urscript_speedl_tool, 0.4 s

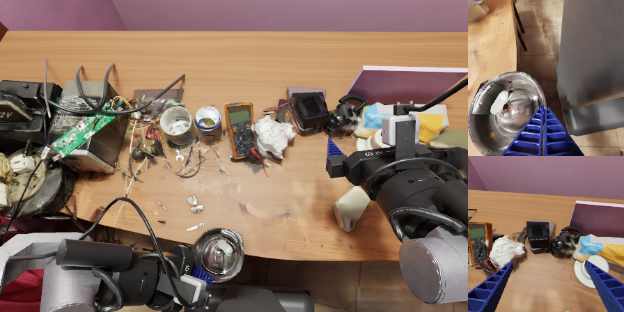R 222 512 206, -11 56 82, 99 1 13, 103. L -70 649 -59, 70 71 -10, -22 8 -97, 4. Camera 703, -3 95 32, 100 3 0

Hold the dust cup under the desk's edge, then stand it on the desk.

speedl(in_tool([0.000, 0.000, 0.000, 0.00, 0.00, 0.00]), a=5) # right
rq_move(0) # right
speedl(in_tool([-0.026, 0.040, -0.030, -0.11, 0.00, 0.08]), a=5) # left
rq_move(255) # left
